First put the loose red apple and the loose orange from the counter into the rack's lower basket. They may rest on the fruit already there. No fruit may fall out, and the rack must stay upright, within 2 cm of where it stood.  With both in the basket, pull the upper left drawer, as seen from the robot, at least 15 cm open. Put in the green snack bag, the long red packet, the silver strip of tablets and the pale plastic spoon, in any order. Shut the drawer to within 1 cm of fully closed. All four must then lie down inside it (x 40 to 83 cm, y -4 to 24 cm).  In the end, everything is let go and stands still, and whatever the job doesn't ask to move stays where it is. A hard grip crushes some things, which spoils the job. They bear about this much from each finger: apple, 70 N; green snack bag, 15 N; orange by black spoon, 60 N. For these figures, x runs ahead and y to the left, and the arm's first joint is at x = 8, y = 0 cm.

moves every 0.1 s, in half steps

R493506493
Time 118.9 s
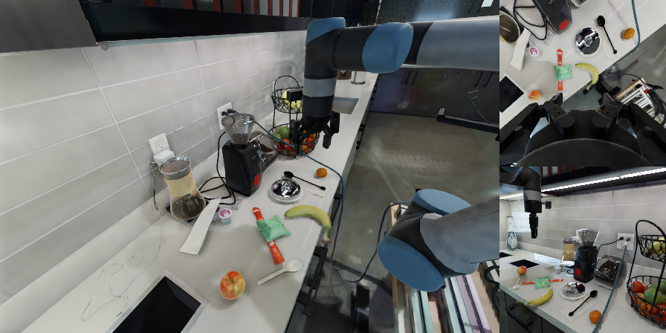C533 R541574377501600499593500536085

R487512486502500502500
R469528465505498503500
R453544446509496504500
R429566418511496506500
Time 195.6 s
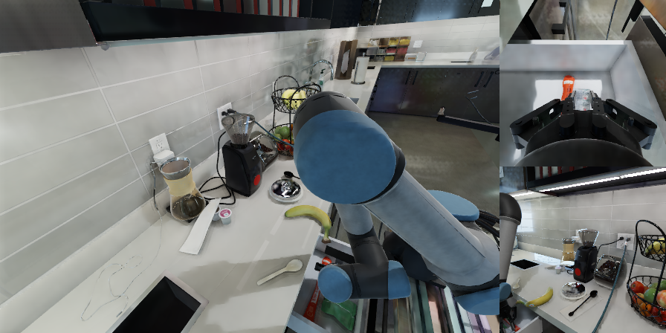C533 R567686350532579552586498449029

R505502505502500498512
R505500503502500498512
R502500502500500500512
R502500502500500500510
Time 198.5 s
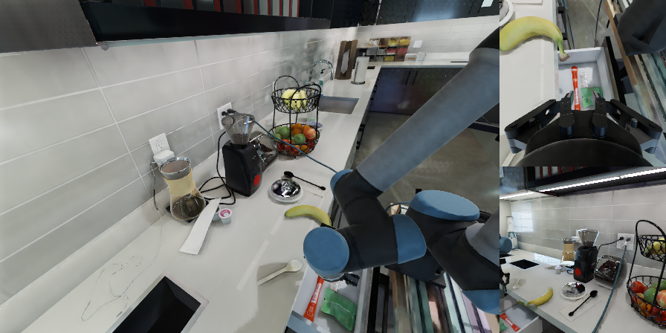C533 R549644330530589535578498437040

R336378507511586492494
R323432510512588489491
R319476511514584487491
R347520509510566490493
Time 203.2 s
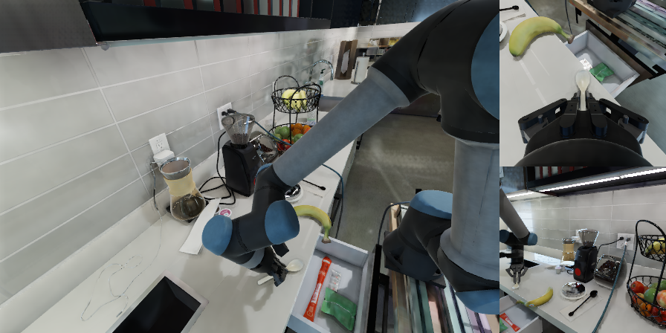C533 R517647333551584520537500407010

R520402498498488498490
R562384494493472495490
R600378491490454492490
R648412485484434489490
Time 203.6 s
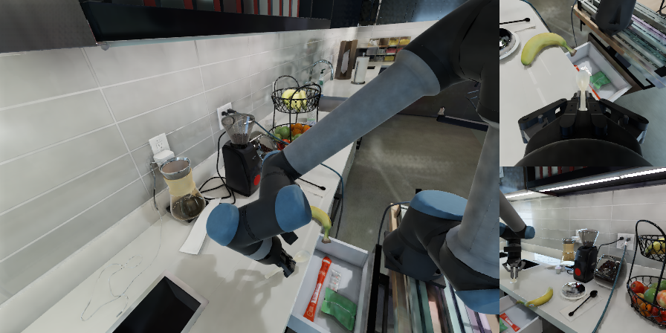C533 R523635332551583523547496412010

R684450483481416485490
R697500486478412482490
R702540493478412482490
R672586505478428482490
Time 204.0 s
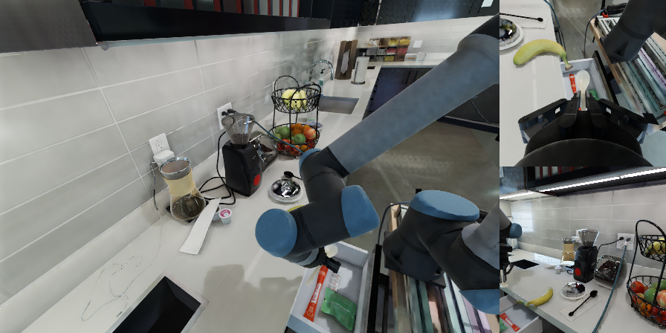C533 R546633331547582533573485434010

R642622517480444483490
R605646526485464485490
R576660534487478486490
R560666537491490487490
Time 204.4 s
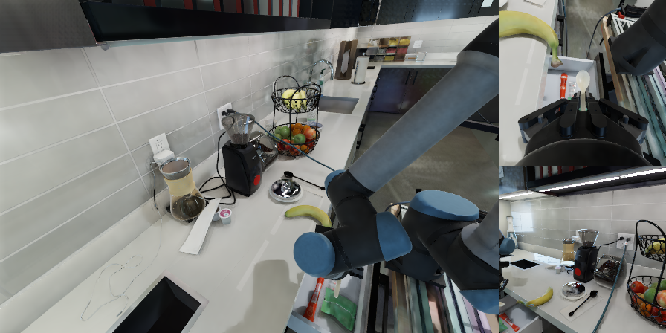C533 R561650334546581536583475450010

R552670539492496489490
R548668539494498489490
R548666538494500491490
R550646537495500493490
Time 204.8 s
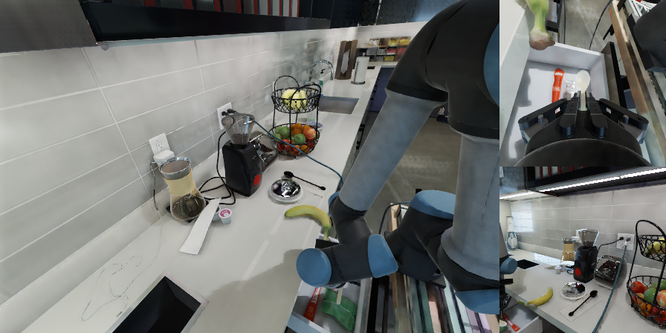C533 R567671338550580534582470451010

R552628537497500494490
R545596532
R538570525
R523544516
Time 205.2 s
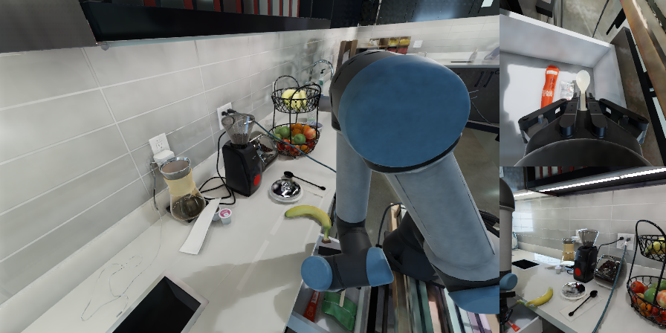C533 R572684342551579533581467452010

R512526510
R505512505500500500514
R501506504500500500511
R498502502500500500511
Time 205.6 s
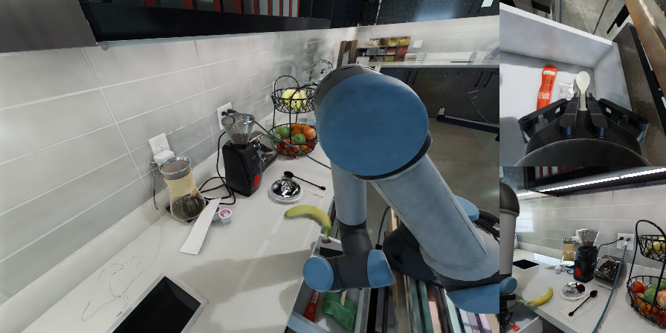C533 R574686343552579533581467452011

R498502500500500502511
R498500500500500502509
hold
hold
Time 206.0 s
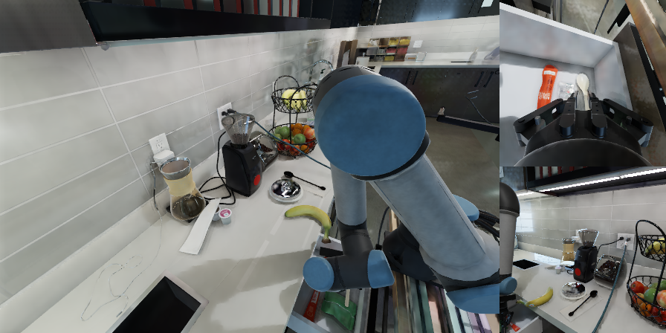C533 R573686343551579533581468452021

hold
hold
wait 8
R493490495
R486482491
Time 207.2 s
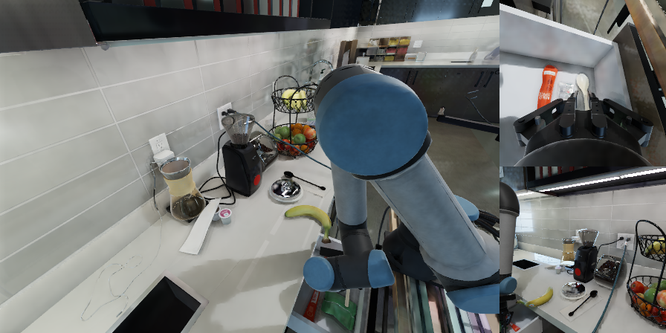C533 R573686343551579533581468452021

R467452478
R451428467501500504500
R429392451504500509500
R414364437507500515500
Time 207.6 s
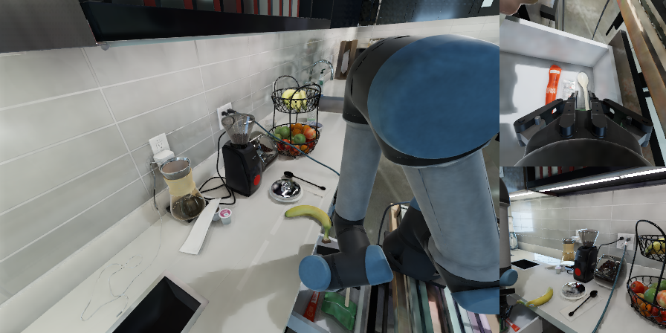C533 R568678340550580534582469452021

R408348424503490516500
R408340416499482515500
R433368399481452506495
R459398384464426495495
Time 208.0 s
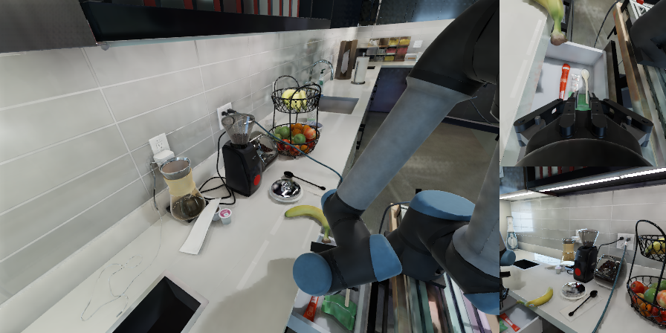C533 R558661330543583537587473459021

R488434376448400484490
R508462372436380476490
R520480372429368471488
R526490373424360468490
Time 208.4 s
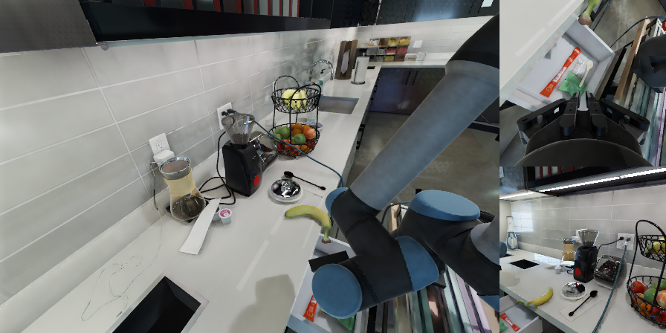C533 R557654315534588533592461510012

R527494377424362468489
R527494379427364469492
R543500384438382475492
R562504388450400481494
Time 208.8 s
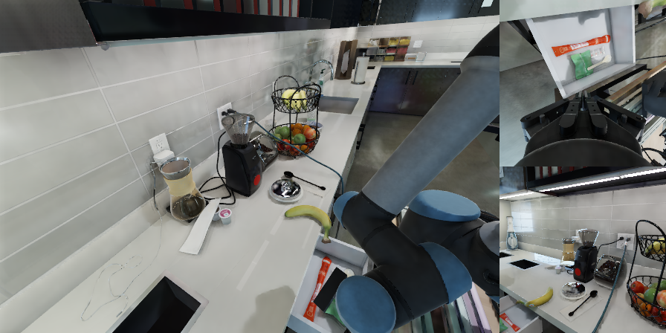C533 R561654300530593523565462567003

R568520409465430488500
R572534429481456496500
R552548455489476498500
R532556475496488501500
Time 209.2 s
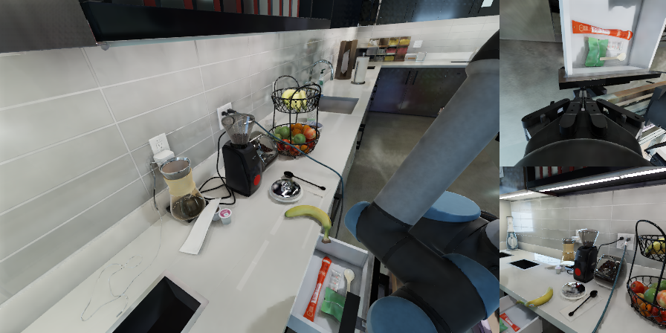C533 R569657291528594520546469583001

R516556489498494500499
R506552497
R502538500
R502524500
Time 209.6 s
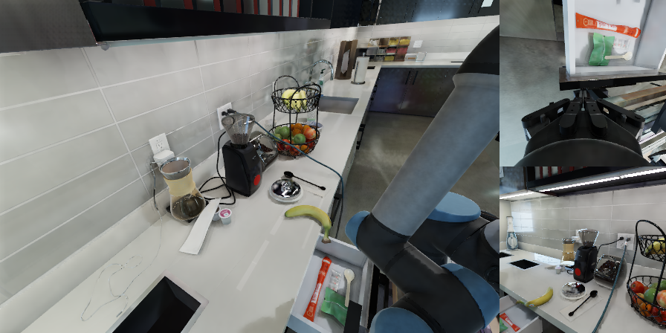C533 R570663290527594520545470584001

R502514500
R502508500
R502506500
R502504500
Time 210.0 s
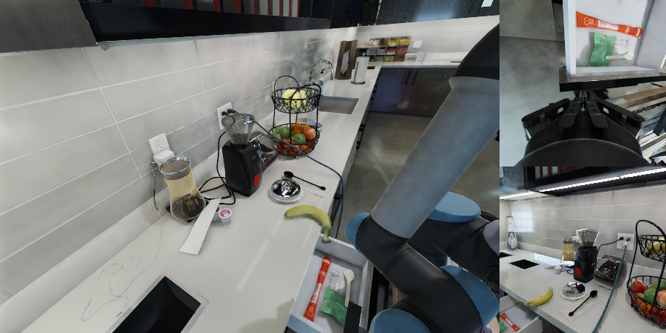C533 R570664290527594520545470584001

hold
hold
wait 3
R494500503502500502499
R489500506503500506499
